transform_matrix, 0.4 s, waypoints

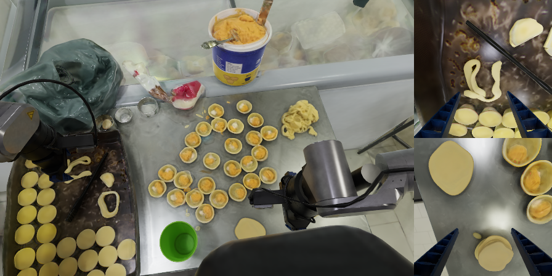R 227 -198 57, 0 1 -100, 99 -11 -1, 83. L 431 398 47, 0 0 -100, -98 -18 0, 74. Camera 143 28 755, 41 -6 -91, -14 -99 0
right matrix: 0.110 0.994 -0.005 0.227 0.994 -0.110 0.008 -0.198 0.007 -0.006 -1.000 0.057; gripper: 0.083
left matrix: 0.183 -0.983 -0.001 0.431 -0.983 -0.183 -0.001 0.398 0.001 0.001 -1.000 0.047; gripper: 0.074

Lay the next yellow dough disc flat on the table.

right matrix: -0.069 0.998 0.003 0.239 0.998 0.069 -0.005 -0.271 -0.005 0.003 -1.000 0.068; gripper: 0.084
left matrix: 0.182 -0.983 0.000 0.431 -0.983 -0.182 -0.002 0.398 0.002 0.000 -1.000 0.047; gripper: 0.075
